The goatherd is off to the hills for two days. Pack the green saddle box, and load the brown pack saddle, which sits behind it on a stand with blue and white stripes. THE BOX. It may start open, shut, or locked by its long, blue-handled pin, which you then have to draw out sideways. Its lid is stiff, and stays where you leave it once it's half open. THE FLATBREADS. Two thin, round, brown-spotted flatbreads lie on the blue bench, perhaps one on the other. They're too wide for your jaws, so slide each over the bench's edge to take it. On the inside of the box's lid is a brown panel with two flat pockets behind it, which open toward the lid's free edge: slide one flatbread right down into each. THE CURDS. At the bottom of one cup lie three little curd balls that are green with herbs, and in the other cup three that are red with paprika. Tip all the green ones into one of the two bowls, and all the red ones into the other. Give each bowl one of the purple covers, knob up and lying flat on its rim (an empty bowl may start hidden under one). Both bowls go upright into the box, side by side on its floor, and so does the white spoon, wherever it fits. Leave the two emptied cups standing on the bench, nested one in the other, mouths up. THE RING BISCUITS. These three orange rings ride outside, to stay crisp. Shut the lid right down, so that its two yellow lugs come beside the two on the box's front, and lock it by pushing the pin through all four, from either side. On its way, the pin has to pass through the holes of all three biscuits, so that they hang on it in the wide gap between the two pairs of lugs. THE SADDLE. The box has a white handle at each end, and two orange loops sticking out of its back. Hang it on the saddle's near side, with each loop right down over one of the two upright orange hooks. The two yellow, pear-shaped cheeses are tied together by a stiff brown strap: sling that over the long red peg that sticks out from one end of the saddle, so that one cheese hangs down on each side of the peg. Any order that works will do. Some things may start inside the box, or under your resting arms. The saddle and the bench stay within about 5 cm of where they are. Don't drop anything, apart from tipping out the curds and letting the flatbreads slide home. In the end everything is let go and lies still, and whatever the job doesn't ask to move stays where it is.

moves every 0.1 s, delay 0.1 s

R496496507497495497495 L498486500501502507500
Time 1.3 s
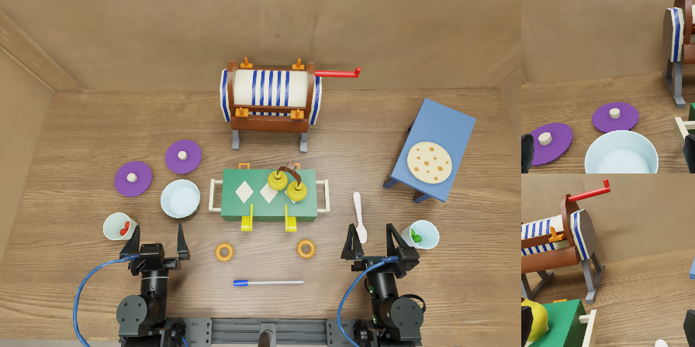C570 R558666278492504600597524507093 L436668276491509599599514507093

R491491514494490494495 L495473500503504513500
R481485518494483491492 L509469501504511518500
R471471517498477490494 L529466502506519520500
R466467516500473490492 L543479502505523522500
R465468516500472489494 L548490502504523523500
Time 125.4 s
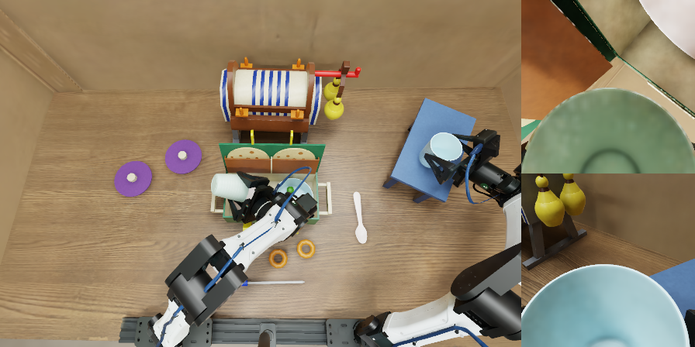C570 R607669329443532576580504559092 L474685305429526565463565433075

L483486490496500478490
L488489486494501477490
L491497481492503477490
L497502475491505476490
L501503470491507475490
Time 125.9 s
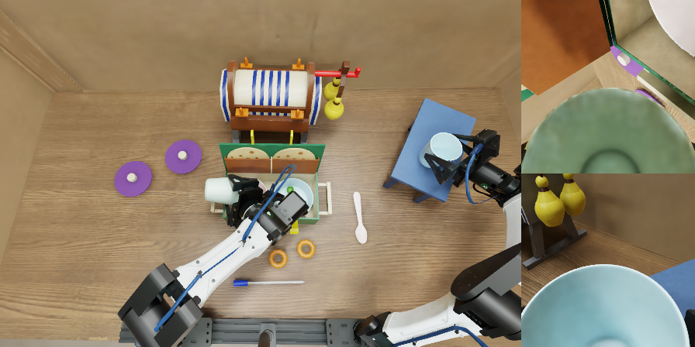C570 R607669329443532576580504559092 L472681301440546566483573434075

L503502468491508475490
L503503468490508474490
L503504468490507474490
L501505469491506474490
L502505469491506474490
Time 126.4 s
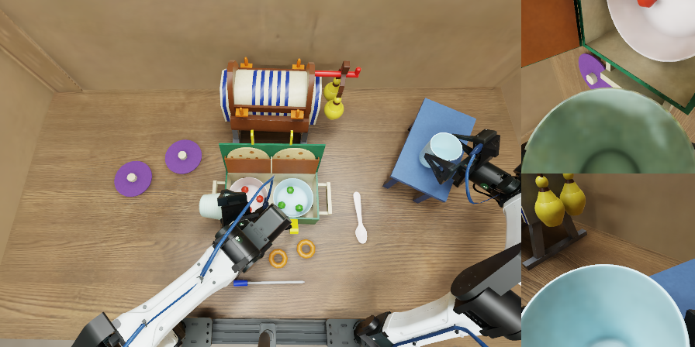C570 R607669329443532576580504559092 L471680290462567564501570428075

L504505468491507473490
L504505468491506472490
L505505467492506472490
L507505467492507472490
L508504467492507472490
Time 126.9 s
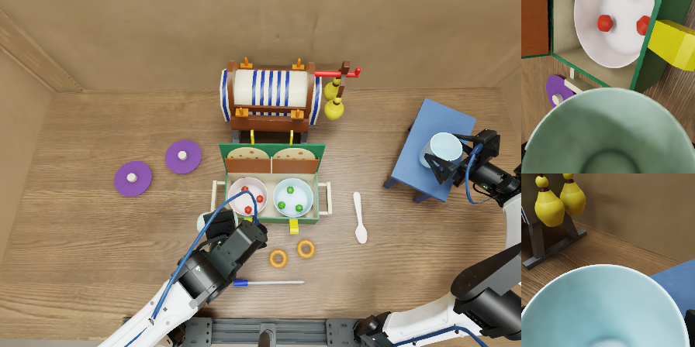C570 R607669329443532576580504559092 L472680278489579560517561423075

L509504467491507472490
L510504467491507472490
L511506468491507472490
L513508469491508472490
L516511473491508472490
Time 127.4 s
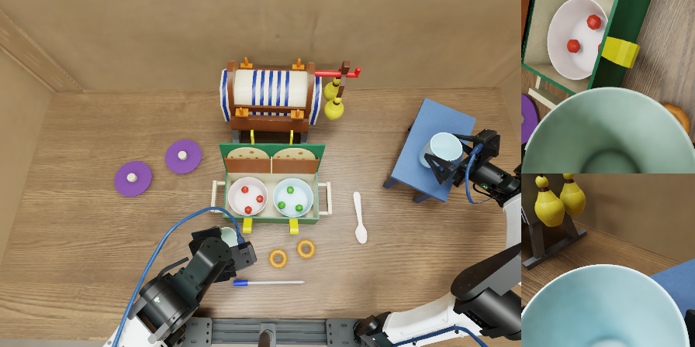C570 R607669329443532576580504559092 L472680267518582554530548418075

L518513475490509472490
L520516479490509472490
L522517481490510472490
L525522483489510472490
L526526485487510472490
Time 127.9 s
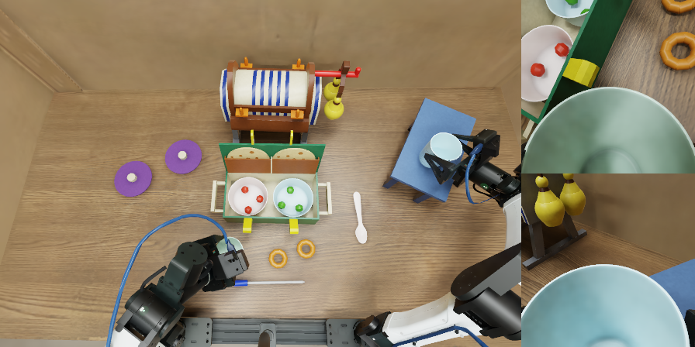C570 R607669329443532576580504559092 L477685262545576546539530413075

L527526486487511471490
L528525486487511471490
L526523485488511472490
L522519484489510475490
L515513483490509481490
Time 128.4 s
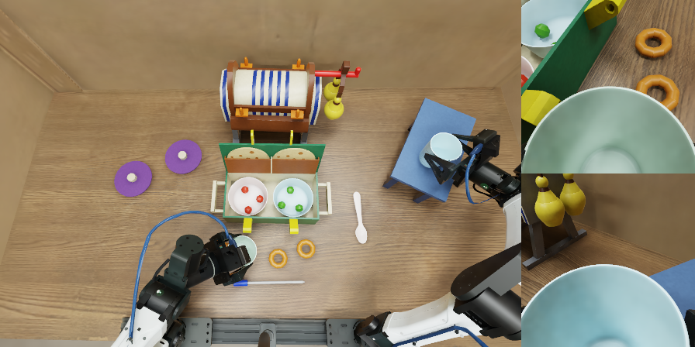C570 R607669329443532576580504559092 L486695263571560537539510408075

L510511482493508487490
L508507486497506490490
L505509488498505492490
L503510488498505493490
L504508490499505494490
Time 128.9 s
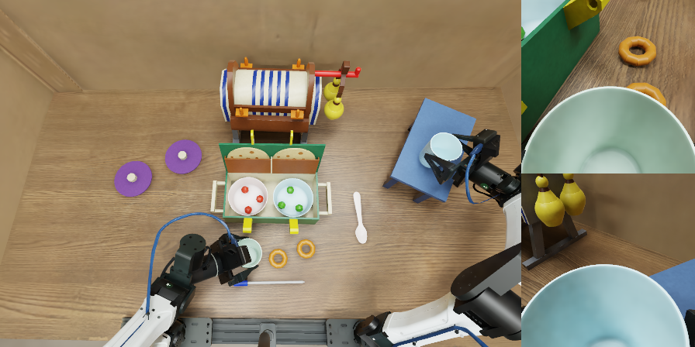C570 R607669329443532576580504559092 L489700262579553531536501407075

L504505493501505495490
L504504494502504495490
L504503493501504496490
L502502490499504497490
L501500490499504497490
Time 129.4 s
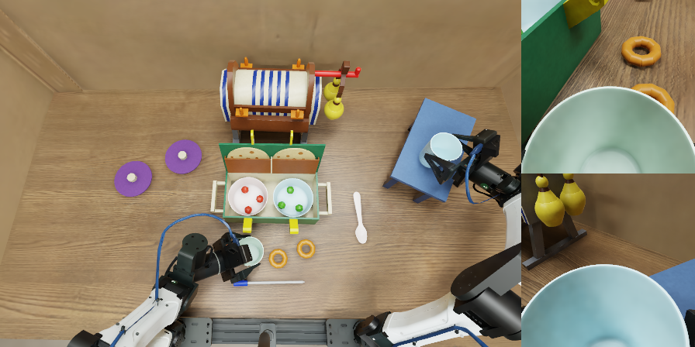C570 R607669329443532576580504559092 L490703264580551532535502407075

L501499490500504497490
L501499490499504497490
L501500490499504497490
L501499490500504497490
L501499490500504497490
L501499493500503498490
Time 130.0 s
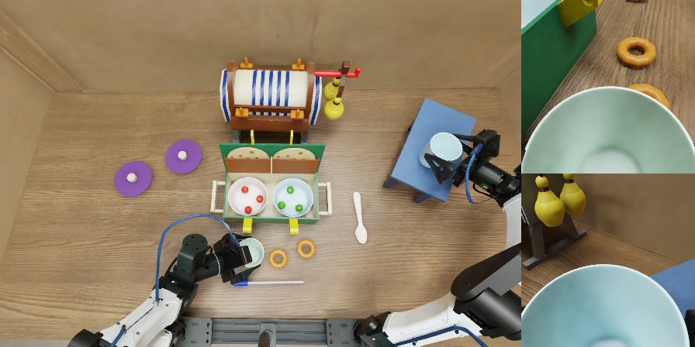C570 R607669329443532576580503559092 L491703262582550530534501406075

L500500496
hold
hold
hold
hold
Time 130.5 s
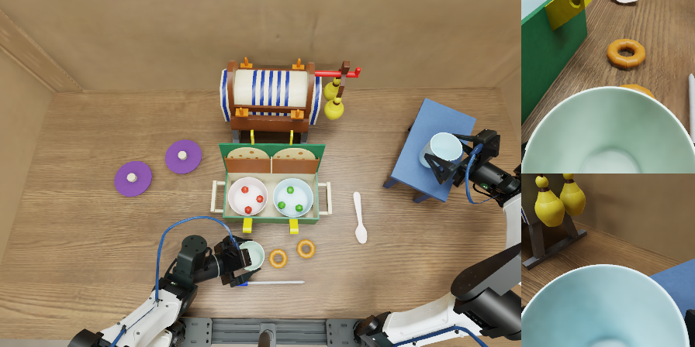C570 R607669329443532576580503559092 L491703261583548527531500405075

L499500501500499500519
L499500501500499500519
L500499502501499500512
L500498503
L500498503
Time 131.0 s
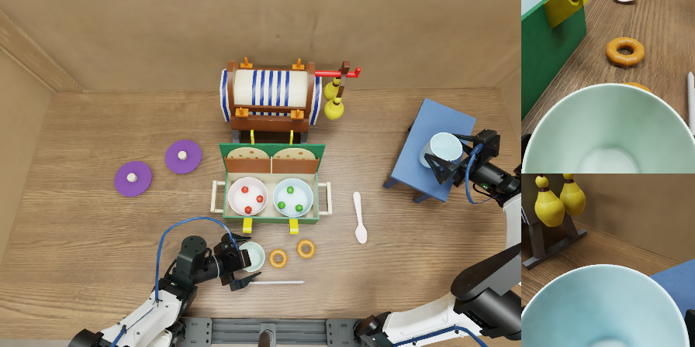C570 R607669329443532576580503559092 L491703260583548527531500405092

L500499502
L500499502
L500499502
hold
hold
hold
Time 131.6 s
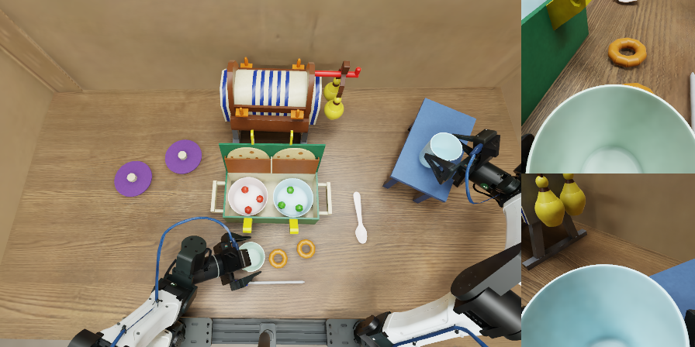C570 R607669329443532576580503559092 L491703261583548528532501405092

hold
R505492498502500499500 L497488505503499499500
R510483496504501498500 L492476510506499498500
R511481495504501497500 L484467511509499499500
R509479495504500497500 L479461509511501499500
R506480497505499497500 L480461506513503499500
R512475491506499495500 L479469507509504500500
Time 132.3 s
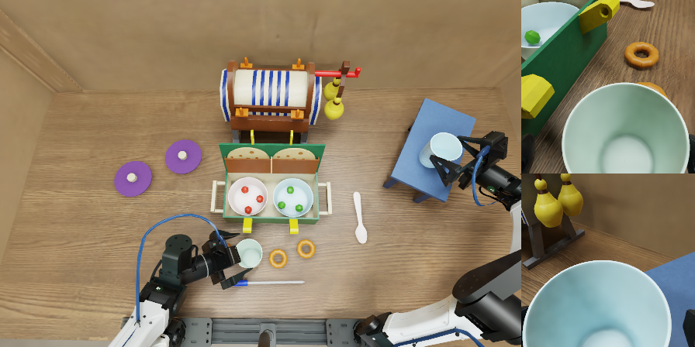C570 R610667327444532576582504558092 L483696263580548535538503408092

R519469483506499494500 L476478507504504502500
R521467483508499492500 L479483507503505502500
R509471480508497492500 L479485516504504502493
R493479475505496496500 L477489524503503502493
R489483477504496497500 L479492524502503501500
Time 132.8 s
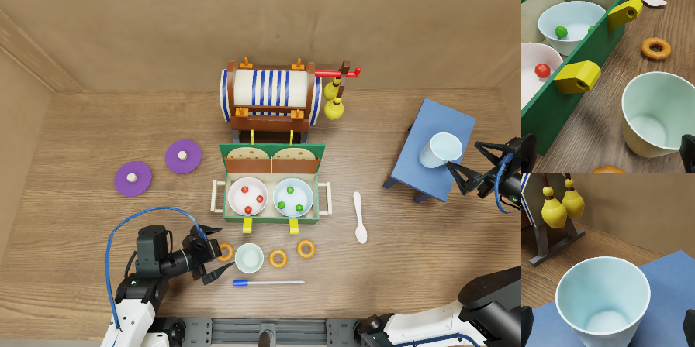C570 R614660319445534576582504557092 L472691266577553536541501409088

R480488479504496496500 L481494526503502502494
R470495480502495498500 L481494528504502502494
R462500479499495500500 L478496531502500502500
R469500485499496500500 L483497525
R467502485499496499500 L482498525501500502494
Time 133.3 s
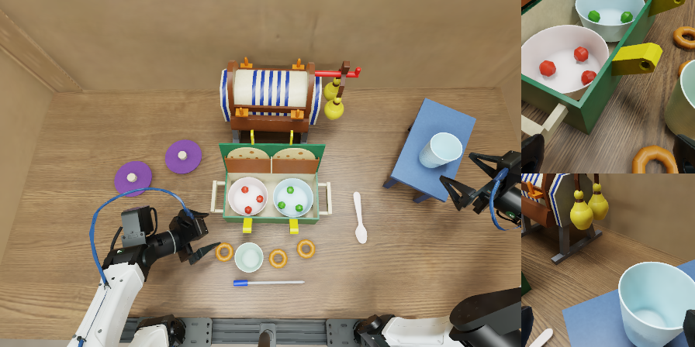C570 R605655309443534575580501560092 L463691277574556536544500410081

R465506482498496499500 L480499527500499503494
R462508480497496499500 L476500532500498504500
R471507485498497498500 L481500525500498503500
R472510485497497498500 L480502526499498503493
R470514483496497498500 L478502528498498504493
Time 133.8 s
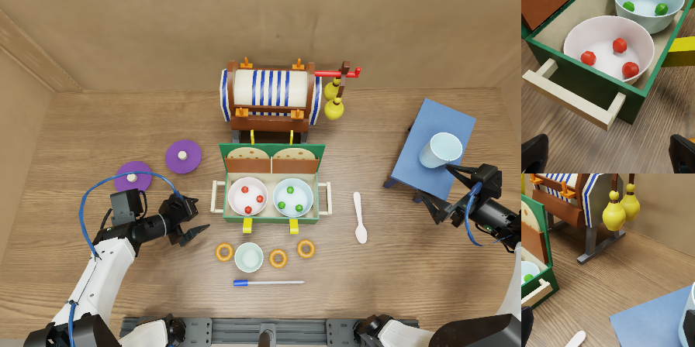C570 R591655301441535572577501563092 L455691287570560538548500412074

R464517480495497498500 L473503534498497504500
R474513486496498499500 L480502525499498503500
R474513486496499500500 L480503524499498503494
R472517484495499500500 L479504526498497503494
R464519480494498500500 L474504533498496504500
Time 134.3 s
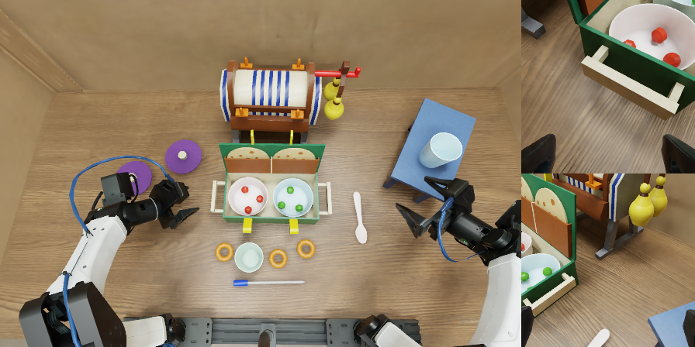C570 R579659294439538570575498566092 L446692298565564540552501415065

R474514486494499500500 L480504524498497503500
R475515485494499501500 L480505524497497503494
R472518484494499501500 L477505527497497503494
R466520480493499500500 L473506533497496503500
R475515485494500501500 L479506524497496502500
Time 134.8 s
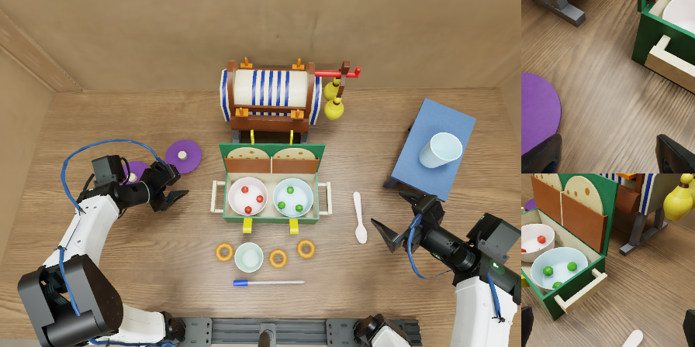C570 R565663287438541567572497569092 L437693310560568542556502417059

R476515485493500501500 L480506523497496502494
R473518484492500501500 L478506526496496502494
R467520480492499501500 L473507532496495503500
R476516485493500501500 L479508524496496502500
R477517486492501501500 L481509522496496502494
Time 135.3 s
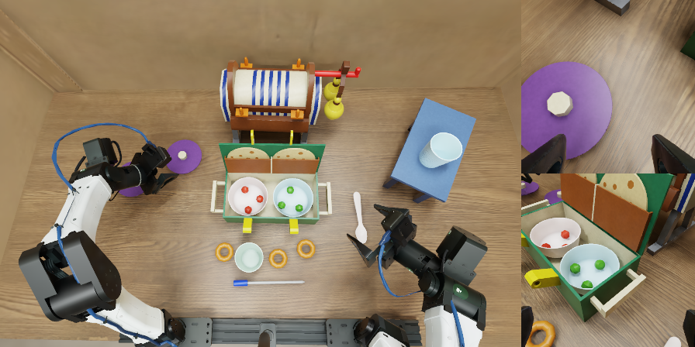C570 R552667279436543564569496572092 L428695321554572544560504420053

R474518484492501501500 L481509523496495502494
R468520480491500501500 L478510528496495502500
R478517486491502501500 L483510520496495501500
R479518487491503501500 L494516515496497500500
R476519486491503500500 L503520511495499499500
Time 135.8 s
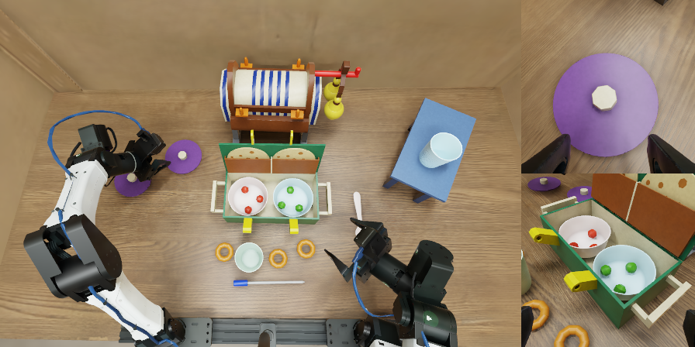C570 R540670271433544560565495576092 L421696330548575545563505423048

R471521482490502499500 L509524514495500499500
R481517488491505499500 L510520512496500499500
R483519490490507499500 L511513509
R480520489491507498500 L508506507
R475522485491506497500 L505504506
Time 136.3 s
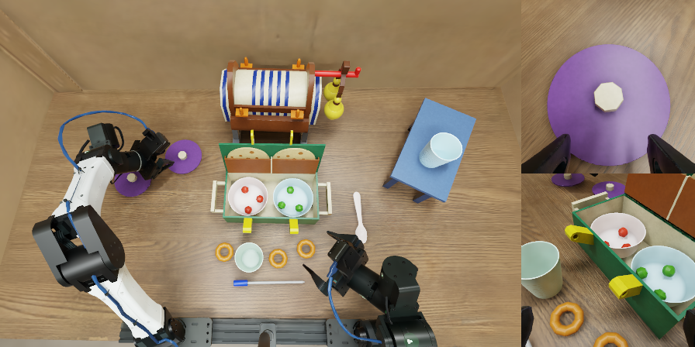C570 R526674262429546554559498580092 L422702332547578542565502424048

R485519493492508497500 L505504506
R487520496492511496500 L505505505
R484522495493511494500 L505505505
R478525490493509493500 L505505503
R489523498494511493500 L504503502
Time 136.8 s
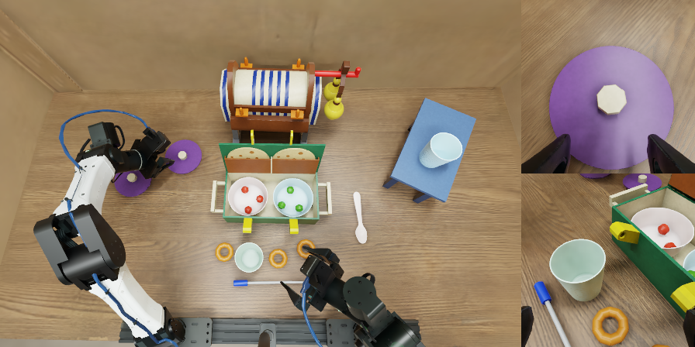C570 R513679253427550546554501584092 L422703333547578542565501424048

R488520501495513494500 L503500502
R483514501498511496500 L501499501
R480513498498509495500
R485512500498510495500
R493506505500510497500
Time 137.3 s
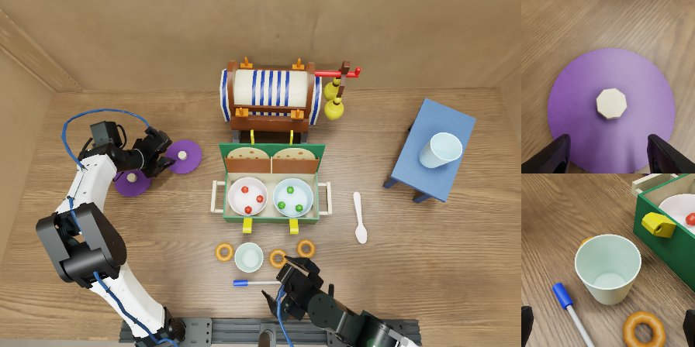C570 R503684248430555545556503583092 L423703334548578541565501424048

R494503509501509499500
R494503511501507499500
R494509508500505497500
R494509507500504497500
R494508506501504498500
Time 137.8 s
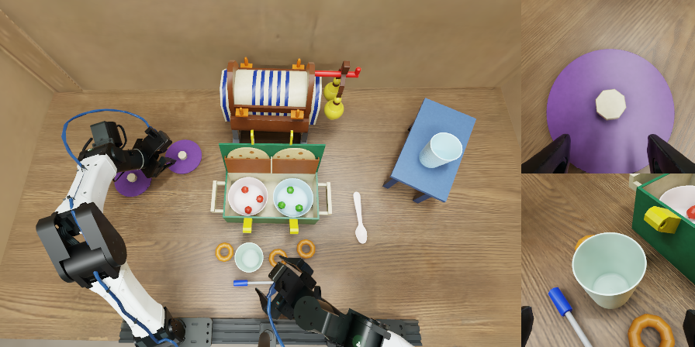C570 R500687249433556548560503580092 L423703334548577541564501424048

R495509505501503497500
R497511504501503496500
R497512504500503496500
R499509504500503497500
R501508503500503497500
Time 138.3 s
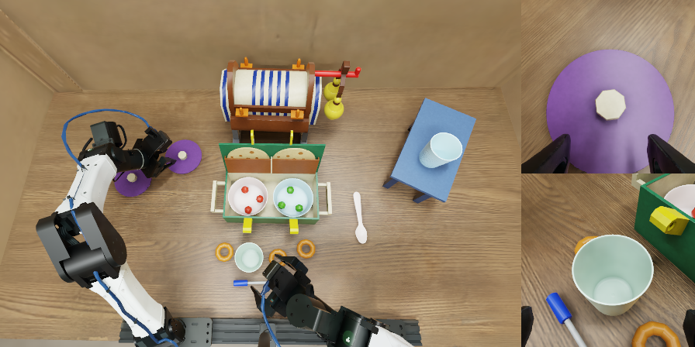C570 R497689250434557548560502580092 L423703334548577541564501423048

R501505503501503498500
R502505503501503498500
R502506503500503497500
R503507502500503497500
R502505502500503497500
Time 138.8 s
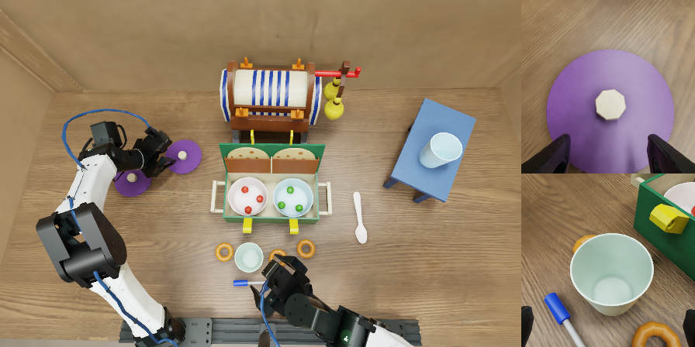C570 R497690251435558549561502579092 L423703334548577541564501423048

R502503502
R501501502
hold
hold
hold
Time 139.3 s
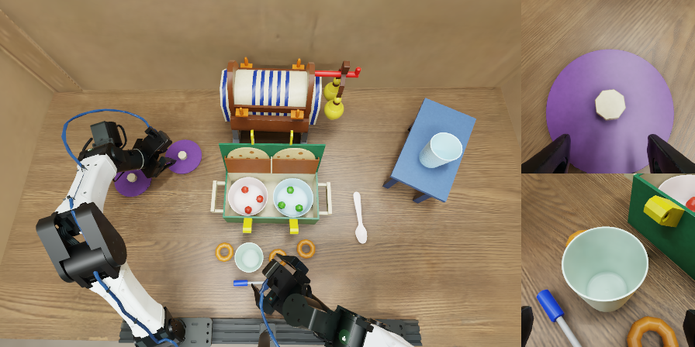C570 R498691251437559551563500578092 L423703334548577541564501423048

R498498500
R498498500
R498497500
R498497500
R498497500
R488502509501500502500 L508513502499500500500
R478507517 L515525505498500499500
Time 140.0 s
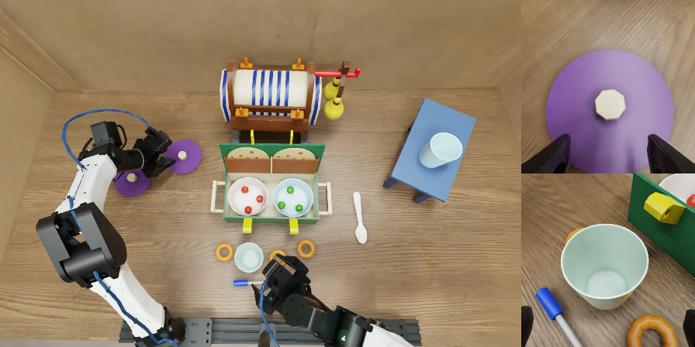C570 R497691251437558551563501578092 L423703334548577542564501423048

R478511519 L518530504497500499500
R483516516500500498500 L519529504496500499500
R482510513501498501500 L514522505498499500500
R484509511 L510517508
R489509509 L507513506
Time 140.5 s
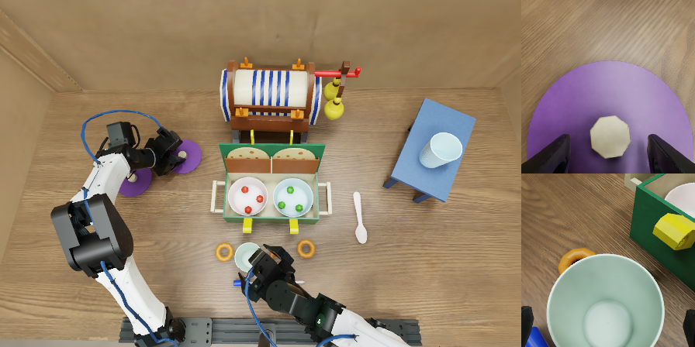C570 R489696258437557553565501576092 L428711338549576542563501423048

R491508506 L504510503
R492507505 L501504503
R494507504 L499500504
R495507504 L499499504
R495507504 L499500504
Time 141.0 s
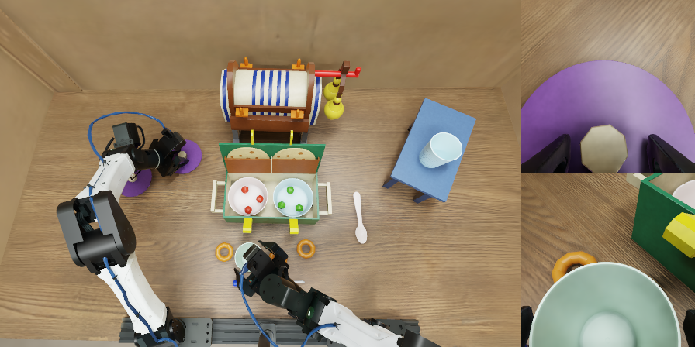C570 R486700260437557553565501576092 L430714338550577540564499423048

R495507504 L499500504
R496506503 L500500503
R498503502 L501500502
R498501502
R499500502
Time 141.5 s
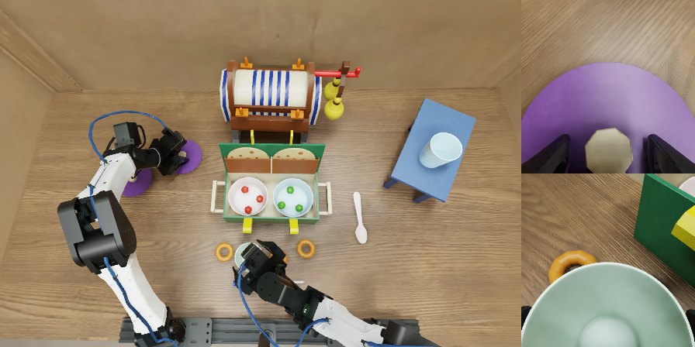C570 R485702261437558553565501576092 L430714339548577541564500423048

R499500502
hold
hold
hold
hold
hold
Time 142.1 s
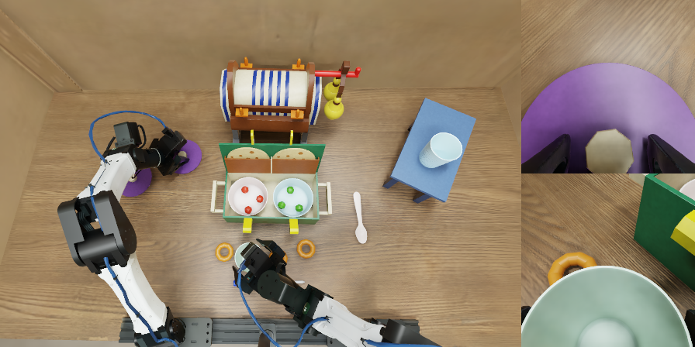C570 R484702261437557552564501577092 L430714339548577541564500424048

hold
hold
R500500500500500500474 L500499500501500500460
R500500500500500500474 L500499500501500500460
R500500500500500500488 L500500499500500500475
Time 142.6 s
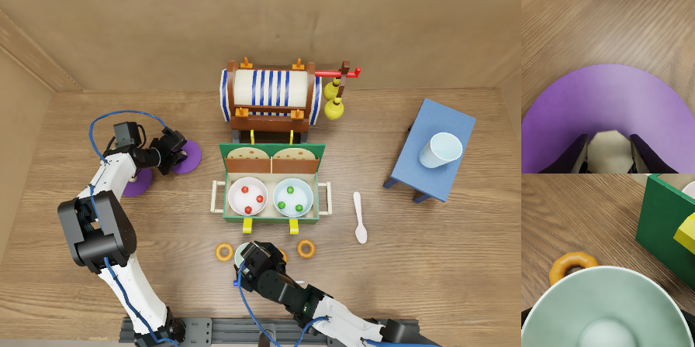C570 R484702261436557551563501578077 L430714340548577542564501424026

R500500500500500500492 L500500498500501500475
R500500500500500500492 L501500498500501499475
R500500500500500500492 L501500498
L501500498
L501500498
hold
L501500498
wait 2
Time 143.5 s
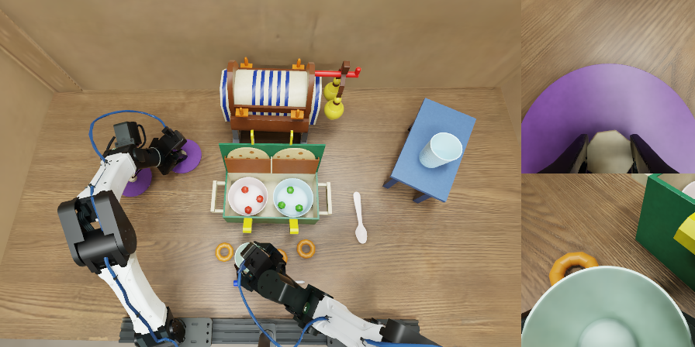C570 R484702261436557551563501578075 L430714340548577542564501424026

hold
hold
hold
hold
R500491501 L499490500500499501490
R499481501501500502490 L499480501501499501490
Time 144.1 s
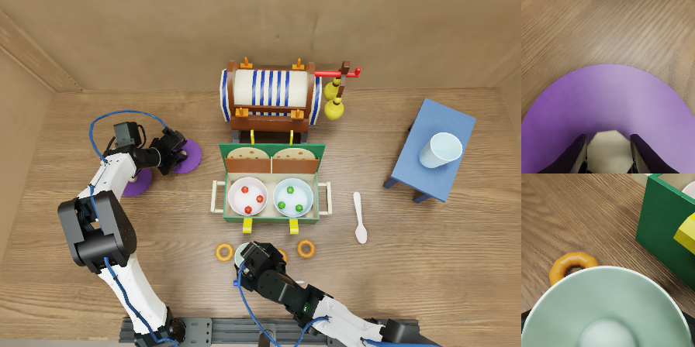C570 R484702261436558551563500578075 L430714339549577541564501423026

R501461504502500504490 L503467495500498501490
R501444508504501507490 L508455488499496501490
R511433516505501507490 L517443479497493503490
R521434520505501505490 L526439472494490504490
R533441523504501503490 L530440467492487505490
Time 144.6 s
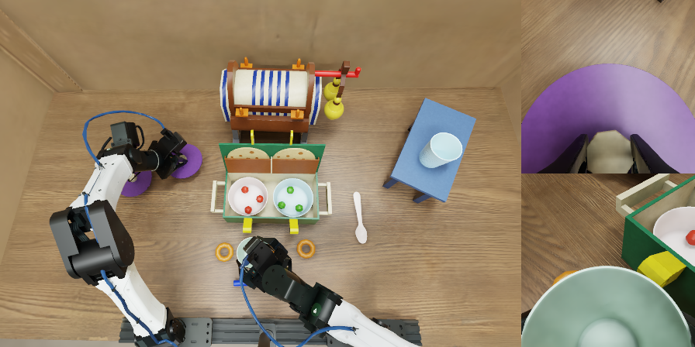C570 R488688265437557553565500576075 L434704331549580536565494425026

R536446523504499502490 L529445466491484506490
R534458520503498501490 L521455469492483506490
R529467516503497501490 L516462474494484506490
R527474513503496500490 L513467475495484506490
R516481506502496501490 L506477484497487505490
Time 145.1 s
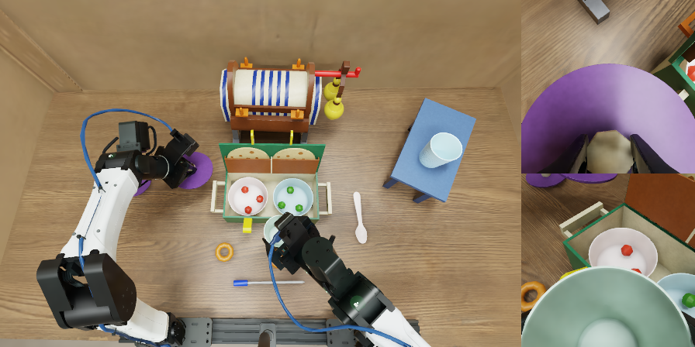C570 R506672276442557558570499571075 L447686317540586532574489434026

R517482507503496501490 L507475485498487505490
R522482511502497501490 L509474482497487505490
R530481516502499500490 L514469476497487505490
R518482509503497501490 L509472485500489504490
R517484509502496501490 L509475486501487504490
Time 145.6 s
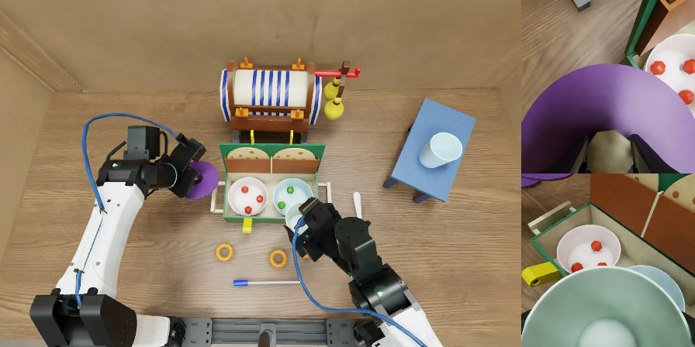C570 R518668283445558560573498569075 L453677308534589530581488443026

R522487511500497501490 L512480483499486504490
R528486517500499500490 L517478477498485505490
R515489510501497500490 L510481485500488504490
R515488509501496501490 L512493492501486504490
R520486511501497501490 L518505495501485505490
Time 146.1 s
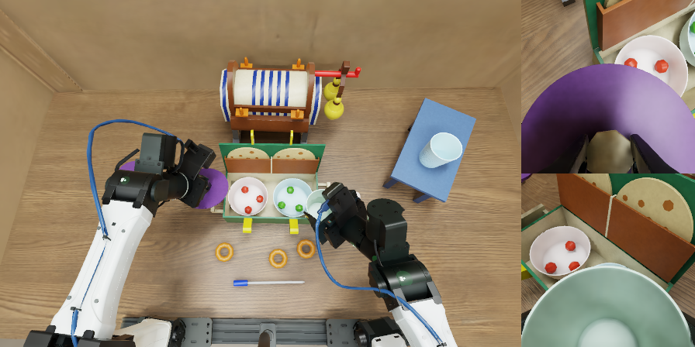C570 R529664289447559561575499567075 L461670301529591530586489451026

R528483517 L527512494500484505490
R516486510502497501490 L516504498502486504490
R515486510502496501490 L514505502503484504490
R518486511501497501490 L518509504505483504490
R526483517 L527515502504483504490
